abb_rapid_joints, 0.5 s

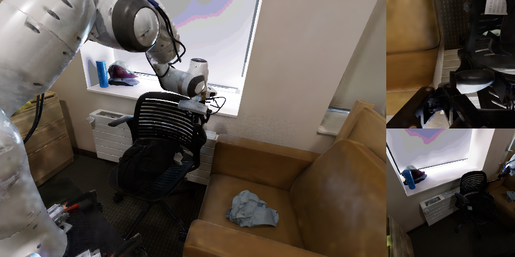R joints 2 46 5 -88 -2 146 -10, 753 94 57, 20 6 -98, -27 96 1, 51. Camera 20 -416 523, 71 52 -48, 62 -78 8
MoveAbsJ [2.2,46.1,5.3,-88.2,-1.9,146.5,-10.0], vmax, fine, tool0;
g_MoveTo 51.4;

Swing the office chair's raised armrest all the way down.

MoveAbsJ [2.2,46.2,5.6,-87.7,-1.9,145.8,-10.8], vmax, fine, tool0;
g_MoveTo 10.7;
